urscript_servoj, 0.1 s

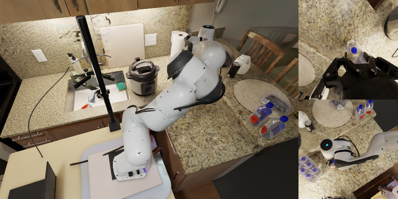R joints -7 40 57 -92 -35 113 20, 541 406 110, 0 -1 -100, -61 79 -1, 66. Camera -39 -301 827, 20 62 -76, 95 -31 0
servoj([-0.1271, 0.6922, 0.9867, -1.6004, -0.6149, 1.9639, 0.3548])
rq_move(62)

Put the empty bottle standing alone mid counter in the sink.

servoj([-0.1239, 0.7014, 0.9875, -1.5932, -0.6149, 1.9670, 0.3479])
rq_move(63)
